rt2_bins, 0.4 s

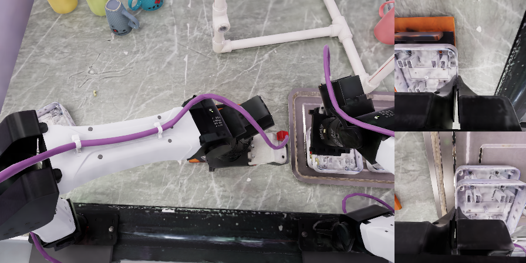R 198 -251 54, 34 -3 -94, -5 -100 1, 2. L 160 -33 70, 4 -31 -95, -100 -3 -4, 2. Camera -2 7 706, 34 3 -94, 3 -100 -2

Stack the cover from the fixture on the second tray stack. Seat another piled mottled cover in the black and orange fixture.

0 128 128 125 128 128 128 255 129 126 128 127 127 128 255
